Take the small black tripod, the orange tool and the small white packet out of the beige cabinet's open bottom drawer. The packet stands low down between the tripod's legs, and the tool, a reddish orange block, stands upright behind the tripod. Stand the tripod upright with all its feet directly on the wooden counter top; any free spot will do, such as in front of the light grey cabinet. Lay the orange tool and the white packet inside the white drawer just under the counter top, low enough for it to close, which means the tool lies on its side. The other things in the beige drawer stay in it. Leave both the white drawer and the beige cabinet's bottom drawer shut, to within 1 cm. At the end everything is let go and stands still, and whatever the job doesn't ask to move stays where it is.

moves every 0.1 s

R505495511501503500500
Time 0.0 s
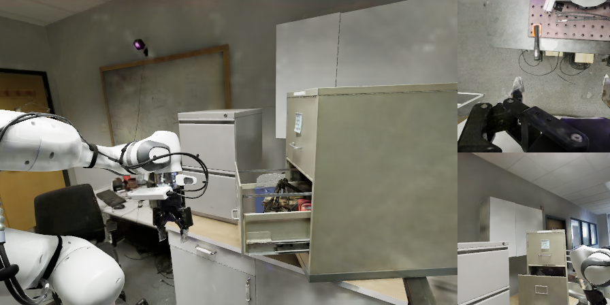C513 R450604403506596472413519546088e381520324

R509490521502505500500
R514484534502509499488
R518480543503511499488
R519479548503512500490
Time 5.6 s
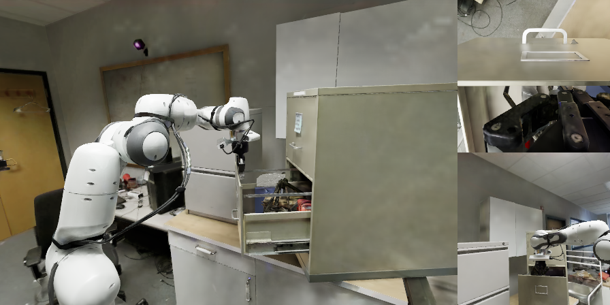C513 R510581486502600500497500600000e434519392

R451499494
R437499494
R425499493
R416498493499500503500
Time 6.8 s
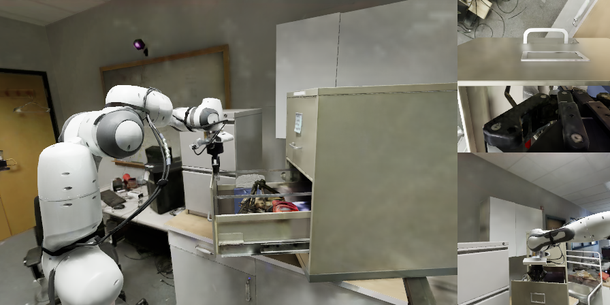C513 R482581485502600499498501600000e421511382

R456498494
R468497494
R478497495502501503500
R485496495502501503500
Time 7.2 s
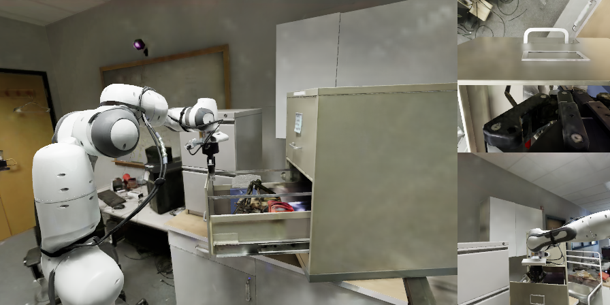C513 R477581485502600498497502600000e419510380

R489496495502501503500
R492496496502501503500
R495496496
R495496496
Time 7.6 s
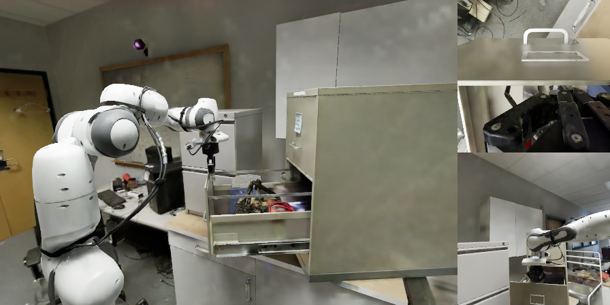C513 R477581485501600499498501600000e419510380

R495496496
R495496496
R495496496
R495496496
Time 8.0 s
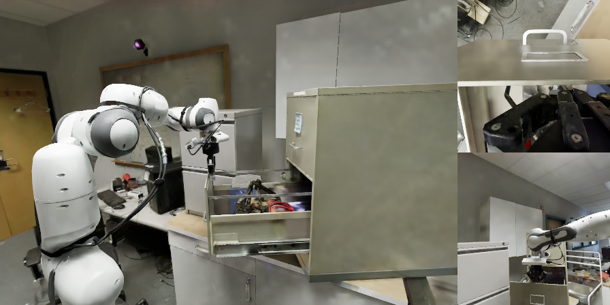C513 R477580485500600500499500600000e418510380

R495497496
R496498496
R496500496
R496501497
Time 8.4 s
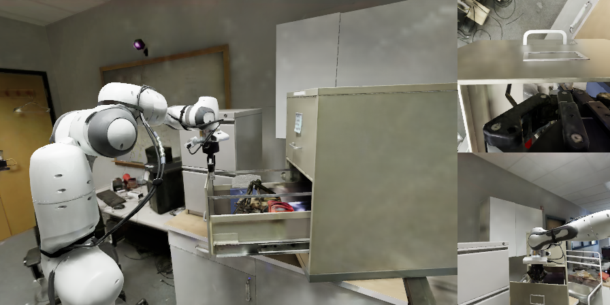C513 R477579484500600501499499600000e418510379

R496502498
R496502499
R496502500
R496502500
R506499500499499498514
